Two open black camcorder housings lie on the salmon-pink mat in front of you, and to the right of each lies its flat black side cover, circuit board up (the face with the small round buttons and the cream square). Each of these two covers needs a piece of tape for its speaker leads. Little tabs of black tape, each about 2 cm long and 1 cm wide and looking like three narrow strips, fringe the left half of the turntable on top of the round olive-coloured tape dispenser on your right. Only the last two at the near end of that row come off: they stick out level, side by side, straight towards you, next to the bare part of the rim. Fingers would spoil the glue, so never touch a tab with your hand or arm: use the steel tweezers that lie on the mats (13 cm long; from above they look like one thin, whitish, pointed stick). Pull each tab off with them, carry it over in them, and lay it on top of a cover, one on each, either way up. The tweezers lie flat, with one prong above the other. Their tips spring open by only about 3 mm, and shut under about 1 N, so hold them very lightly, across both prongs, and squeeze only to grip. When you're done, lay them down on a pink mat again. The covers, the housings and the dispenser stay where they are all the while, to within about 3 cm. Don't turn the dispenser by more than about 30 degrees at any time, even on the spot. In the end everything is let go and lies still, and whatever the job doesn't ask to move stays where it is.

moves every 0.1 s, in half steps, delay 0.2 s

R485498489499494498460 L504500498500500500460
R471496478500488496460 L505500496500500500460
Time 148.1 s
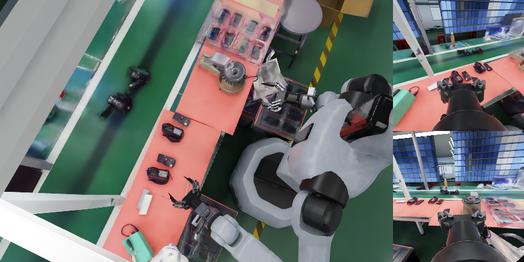C577 R567807369410529532533500594090e714752320 L475803265440557556569502572090e591759165

R436486451501474493460 L511498491502500499460e500458478
R412484431501464491466e474570593 L516496487502500499460e501444471
R396474423501458493477e454592611 L522500484499502498471
R394478419501456491488 L520498485502500499483
R392474420501458491500 L518496486504500498495e518462486
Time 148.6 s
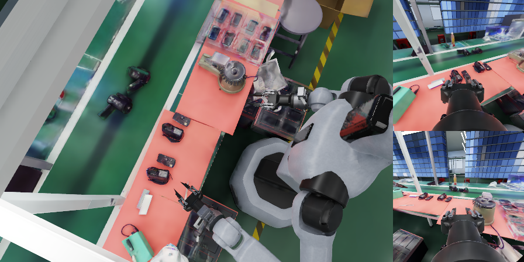C577 R551808356408538510510499599030e706764334 L478803263441557557570500572025e592753162

R392474420501458491500 L520496485e513454484
R395484416502454490500 L521498482
R401496414505454491500 L522498484502500499500
R412516409507454491500 L520496485
R420532404509452490500e326476684 L520496485502500499500e518466492
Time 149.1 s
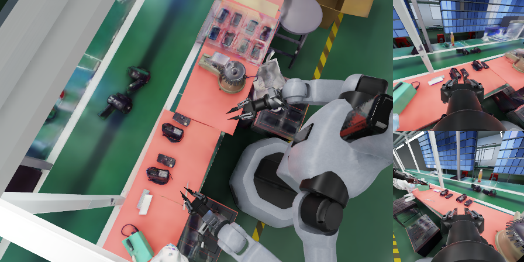C577 R526805334416547475471499596027e677786363 L483803259441556558570498572021e597745159

R431548408515450489500 L520496485501500497500e516462491
R432550405515448489500 L520498485501500497500
R432550401512450488500e319478544 L520496485
R430550406513452490500 L519496483502500499500
R432552405513452490500 L520496485
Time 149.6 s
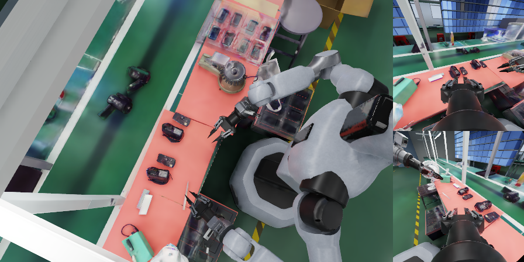C577 R510813310436556448435497576027e638785389 L488803256442556559569496572021e602740159

R432554407513452490500 L518496486502500499500e523476499
R432550411513454490500 L520496485e522476500
R434550417513456490500e333438445 L519498483504500498500
R449538446509470492500e378446454 L513498490
R465530474508482494500 L507500491
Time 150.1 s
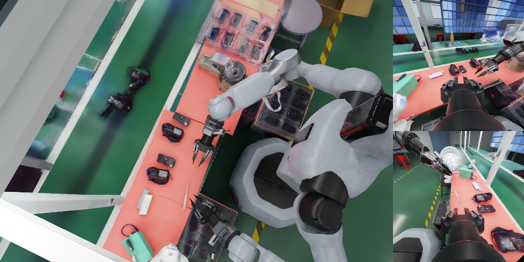C577 R495824284468566432409498541027e596777385 L493802252443556560570494571021e609736159

R484520494505492496500 L502498495
R494508496
R499504503
hold
hold
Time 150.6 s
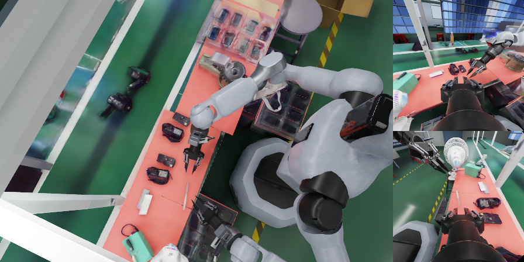C577 R489829278479570432404499529027e580770378 L494802251443555561569493572021e612735160

hold
R498504490
R497508482500498500500
R493520464500494500500
R490530452500492500500
R491538447500494500500
R490544452500496500500e471496458
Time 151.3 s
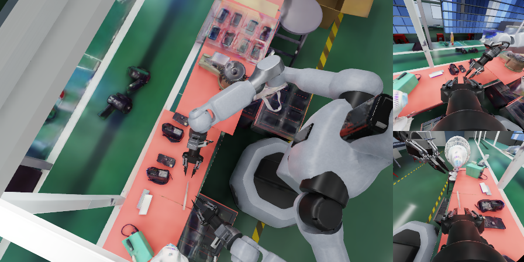C577 R488831272481569431404499526027e577771374 L494802251443555561569493572021e612735160

R496540469e480496474
R497530488
R496516500
R499506498
hold
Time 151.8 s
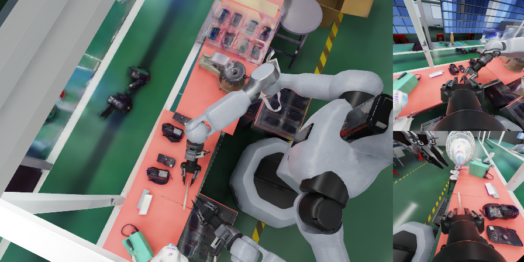C577 R486839264483569430403499523027e572771366 L494802251443555561569493572021e612735160

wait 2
R500504500
R500508500
R500508500
R500508500
R500506500
R500506500
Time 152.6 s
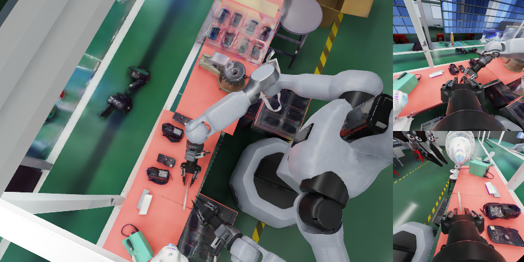C577 R486840264482569430403499524027e572771366 L494802251443555561569493572021e612735160

R500506500e493490503
R500508500e493488503
R500510504
R500500500
R500500500500500500500
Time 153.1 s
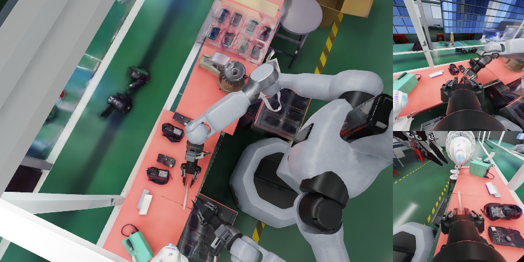C577 R486841263482569430403499523027e571770366 L494802251443555561569493572021e612735160

hold
hold
hold
hold
R501502502500500500474
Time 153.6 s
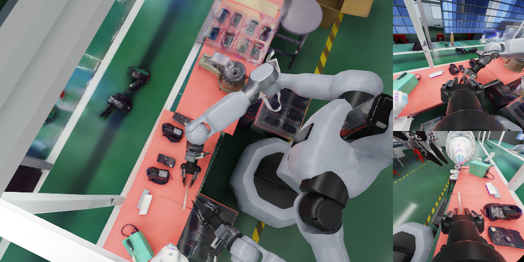C577 R486841263482569430403499523027e571770366 L494802251443555561569493572021e612735160

R501502502500500500474
R501500502500500500484
hold
hold
hold
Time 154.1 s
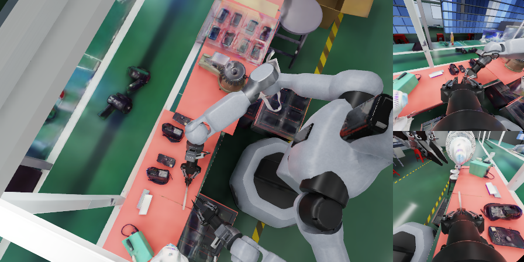C577 R486841263482569430403499523006e572769367 L494802251443555561569493572021e612735160

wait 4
R502484510
R504470520
R511438545
R519416566498498501496
R528426592499494503496 L502502521502504495500
R539448603499490503496 L506504539507506491500
R546464613498488501496 L511506582515512485500
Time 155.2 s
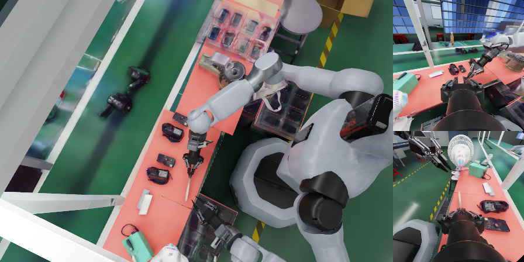C577 R491828278484569430402499522006e577765380 L494802252444556562570491571021e608736159

R546466613498488501496 L517512612523516477500
R544466614499490503496 L519512631526518474500
R544466614501490502496 L518514634524518475500
R544466614501490502496 L518514636524520475500e345512507
R541466613499490503496 L518514636526520474500e339508520
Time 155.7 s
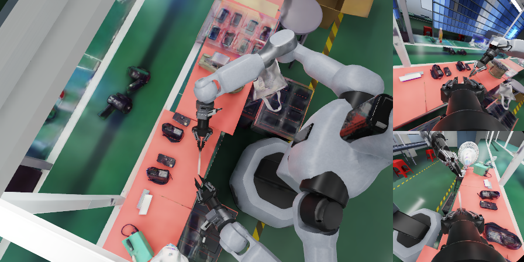C577 R504822308492569428401500512006e590756398 L499803281464551578574465557021e587743159

R542470615498490501496 L520518630523522468500
R543470617500490500496 L525518631522524465500
R540470620501490502496 L526516622519528457500
R540468620499490503496 L531510615519530448500
R538470614498492501496 L525508596516528445500e425582595
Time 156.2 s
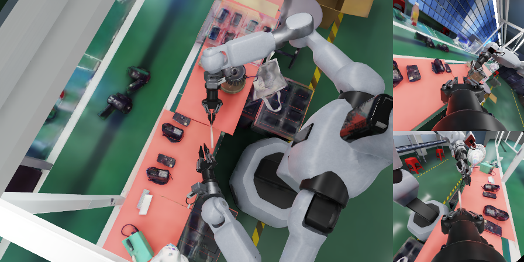C577 R517815337499569428400500500006e602747409 L507806314497538592567432531021e555754169

R534472611500494500496e527454523 L526510587511528443500e395526586
R521480580501496502496e513446521 L526516578507530445500
R515490557503496501496 L530520576508532447500
R508496523 L530526570506530448500
R499498509 L529528568504530448500e361430648
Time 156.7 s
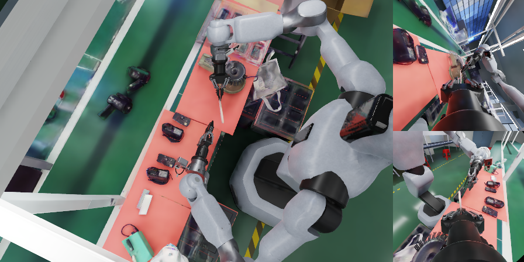C577 R525809358503569427400499494006e609739415 L516805336533518593533406507021e535765190

Re491468504 L518528547500522465500e399440630
Re489460505 L507528532497516477500e432454605
R498500505 L496524510494508492500
L496516500
L492506497
